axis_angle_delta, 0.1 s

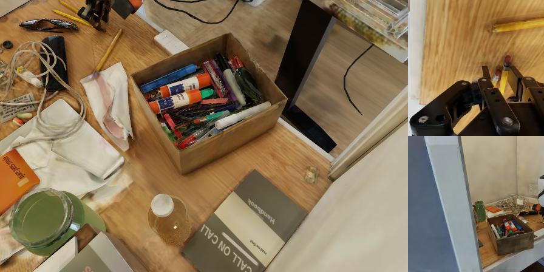R 651 -255 19, 14 -31 -94, 91 41 1, 28. Camera 835 373 572, -28 -34 -89, -77 64 0

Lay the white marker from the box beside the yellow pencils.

position: 0.0 0.0 0.3; rotation: -0.69 0.70 0.20 0.3; gripper: 2.8
